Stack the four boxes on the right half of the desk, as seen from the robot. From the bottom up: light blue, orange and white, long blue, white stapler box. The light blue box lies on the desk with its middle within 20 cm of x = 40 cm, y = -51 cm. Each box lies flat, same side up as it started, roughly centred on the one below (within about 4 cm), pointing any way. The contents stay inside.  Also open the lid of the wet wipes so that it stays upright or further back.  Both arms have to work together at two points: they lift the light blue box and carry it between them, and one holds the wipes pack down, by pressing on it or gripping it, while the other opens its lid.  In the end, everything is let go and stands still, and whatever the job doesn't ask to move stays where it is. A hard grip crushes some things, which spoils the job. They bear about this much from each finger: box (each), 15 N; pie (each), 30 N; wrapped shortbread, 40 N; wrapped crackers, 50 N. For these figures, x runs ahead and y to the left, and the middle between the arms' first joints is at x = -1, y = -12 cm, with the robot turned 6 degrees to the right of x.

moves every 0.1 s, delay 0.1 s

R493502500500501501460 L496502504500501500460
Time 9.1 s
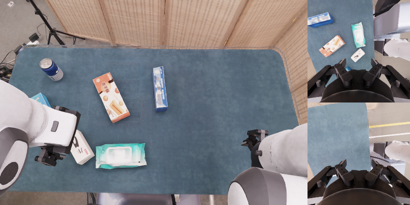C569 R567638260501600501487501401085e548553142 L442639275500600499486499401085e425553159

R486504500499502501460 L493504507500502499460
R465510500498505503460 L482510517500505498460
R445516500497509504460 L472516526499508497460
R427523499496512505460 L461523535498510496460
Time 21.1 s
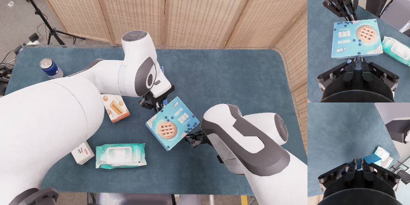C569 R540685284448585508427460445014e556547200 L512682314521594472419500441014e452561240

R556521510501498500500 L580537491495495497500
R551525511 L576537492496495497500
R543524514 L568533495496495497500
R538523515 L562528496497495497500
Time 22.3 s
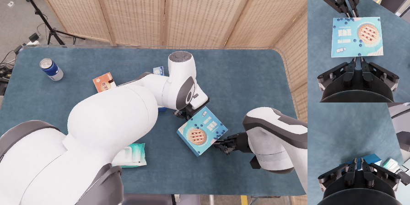C569 R569702281447585507428460443014e571554214 L542703310521593471420499440014e467579250

R500513517 L520514496498497497500
R500510518 L520511496498497497500
R500507518 L519508497498497497500
R500504518 L519506496498497497500
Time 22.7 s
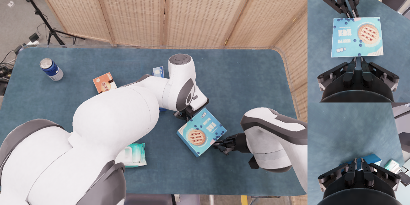C569 R570705281447585506428460443014e572556216 L543706310521593470420499440014e468580251

R499503518 L519505496498497497500
R499502517 L518505496498497497500
R499502517 L518505495498497497500
R499502517 L518506495498497497500
R499502517 L518506495498497497500
R499502517 L518506495498497497500
R501502515 L516505497498497497500
R503502512 L514504500498497497500
R509499506 L508501506498497497500
R515497500 L502497512498497497500
R519486495 L497487516498497497500
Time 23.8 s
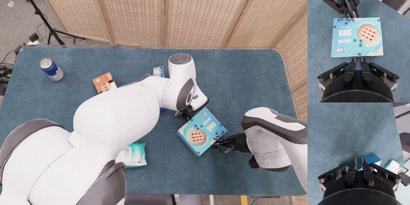C569 R570705281447585507428460443014e573556216 L543705311521593470420499440014e468581252

R521476490 L492477520498497497500
R511465491 L484467522498498497500
R501458491501501498500 L478460522499499498500
R478462495501502496500 L464463525500502499500
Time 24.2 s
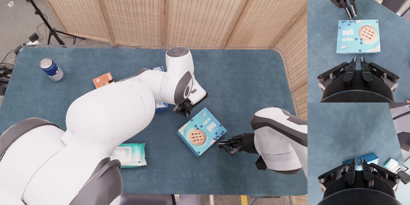C569 R574700281446584510428460443014e572554213 L541700315522593470421499439014e466579252

R459468498500504495500 L451470528501504500500
R438478502500506494500 L436481533502506501500
R425487507501508493500 L425490537502506502500
R421494509501509492500 L419497538502507502500
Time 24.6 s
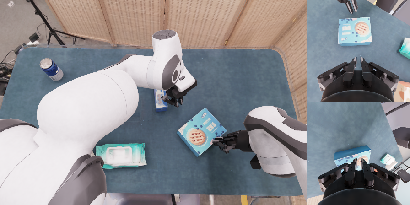C569 R563691283448584513426462444014e564550205 L528690323521593471419500442014e460575252

R421498510501510492500 L418500538503507502500
R423499511501510492500 L419500538503508502500
R425499513502510492500 L421499539503508501500
R425499515502510492500 L422498539502508501500
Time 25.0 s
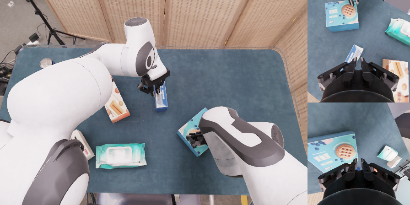C569 R537690287453586518421467449014e555548203 L503690335517595472415500448014e452574254

R424500517502510493500 L423498541502507501500
R422501520502510494500 L423499543503507501500
R420503524502510495500 L423502544503507501500
R419505527501510496500 L423505545502507501500
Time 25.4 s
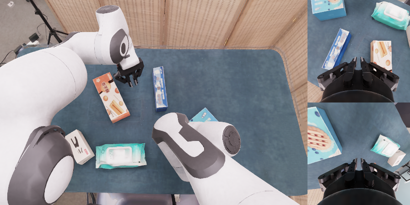C569 R513688290460589523415474453014e548549205 L479688346513596474411500454014e445575257

R419507528501509496500 L423506545502506501500
R421508529501508496500 L426507545502506501500
R424508529502508496500 L429507544501505501500
R435508528502507497500 L439507539501505500500
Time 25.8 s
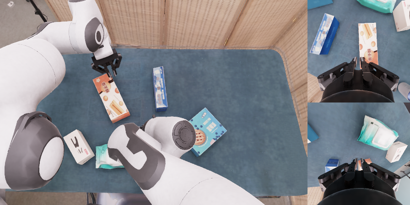C569 R489688295465590525412477458014e541553211 L456688357511597476409500459014e438579261

R445507526502506498500 L448507535501504500500
R462506523502505498500 L464507528
R475505520502504498500 L476507522
R487504516502503499500 L488507516
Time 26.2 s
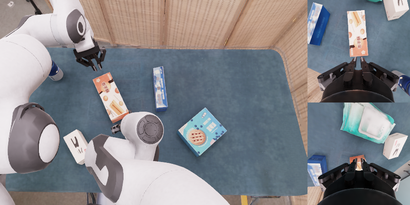C569 R473688299467591527410479462014e532556215 L441688364510597477408501461014e433585266

R493504513502503499500 L495506512
R496503511502502499500 L497506509
R496503509 L497505507
R495502508 L497505507
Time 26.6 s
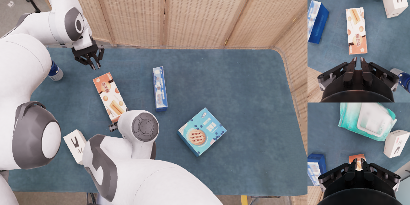C569 R472689301468591527410480463014e530558216 L439688366510597477407501462014e432588267

R495502507 L497503505
R495502507 L498501504
R497502505
R499502503 L501498500
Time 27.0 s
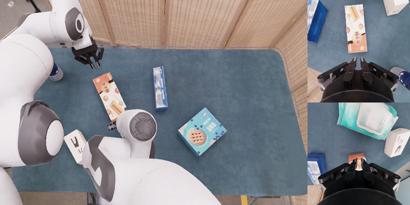C569 R471689303469591529409480463014e529558216 L438690368510597477407500463014e432590268

L502498499
L501499498
L501499498
L500499498
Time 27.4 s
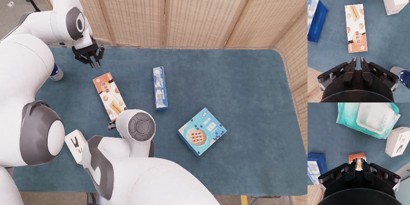C569 R470690303469591529409481464014e528559217 L438690368509597477407500463014e432590269

L500499498
L500499498
L501499498
L501499498
L501499498
L501499498
L501499498
L501499498
L501499498
L501499498
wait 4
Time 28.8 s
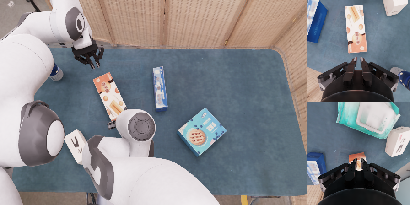C569 R470690303469591529409481464014e528559217 L438689368509597477407500463014e432590268

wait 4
R501504499 L500505502
R501508500 L500509503
R500519501 L500520504
R499530503 L500531507
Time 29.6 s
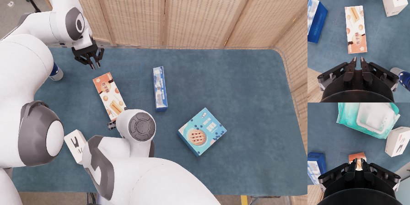C569 R471690303469591529409481464014e529559218 L439690367510597476407500463014e432590268

R498540507 L501540508
R497547510 L502546509
R493543515 L504543505
R490538519 L506536502
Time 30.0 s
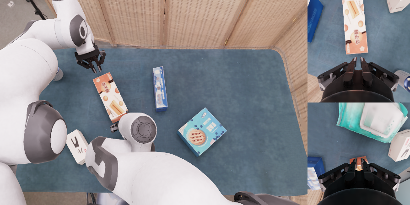C569 R472698302470591528409481463014e529563223 L438698366509596475407499462014e432593270

R486528524 L509525497
R484520527 L511516493
R484513527 L512508491
R485510526 L512503489
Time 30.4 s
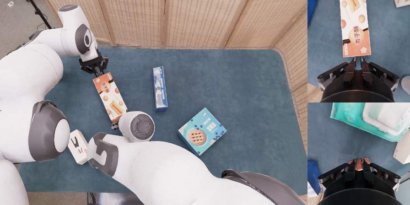C569 R470704306469591528409481464014e527568229 L440706365510596475407500462014e433595271

R488506520 L510497490
R489502516 L509493489
R490491515 L509485487
R491480514 L509479486
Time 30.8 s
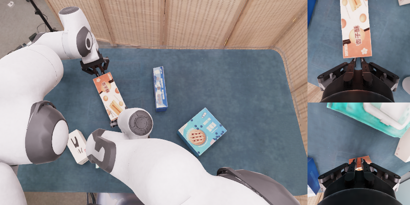C569 R469705309470591528409481463014e526569229 L441706364509597479407501462014e433592269

R491470514 L509474486
R492460513 L509471485
R493462512502501502500 L509476484496500500500
R495467510502502502500 L509482481495500500500
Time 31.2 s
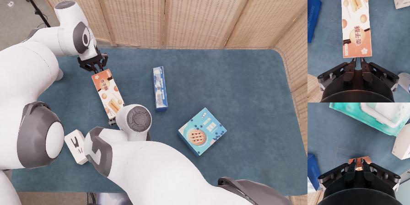C569 R468699309469591527409481462014e525566226 L441698365510598481407502462014e433588267

R497478510 L509491480494500500500
R498486510 L508497480494500500500
R498492511 L508500481494500500500
R497494511 L508501482494500500500
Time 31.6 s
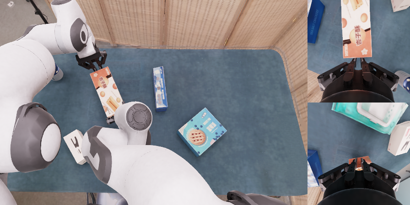C569 R468694309468591527410480462014e526563222 L441695365510598482407502462014e433585266

R496494512 L508500482494500500500
R496494512 L508500483494500500500
R496493513 L508499484494500500500
R496493513 L508499484494500500500
R501492511 L513498482494499500500
R506490510502501501500 L517496480494499500500
R522485505502499501500 L530490474494497500500
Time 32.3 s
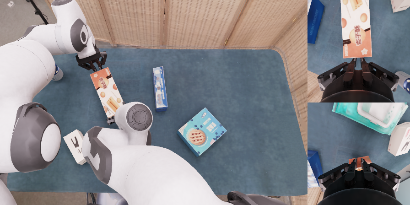C569 R468694308469591527409480463014e527563222 L441695364510598482408502462014e433585266

R536480501502497501500 L543485469495496500500
R552473496502496501500 L556479462495495500500
R562468492502495502500 L565476458495494500500
R567465490502495502500 L569476455496494499500
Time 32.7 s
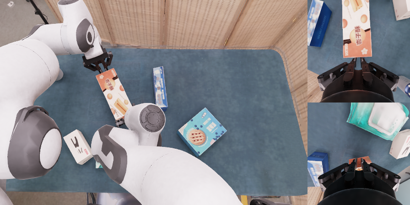C569 R479692306469592525410481460014e533559219 L450691361510598481409501459014e436581263

R567463488503494502500 L570477453496494499500
R566466487503494502500 L570482452496493500500
R564469486503494503500 L570485452496493500500
R563475486503494503500 L571492452497493500500
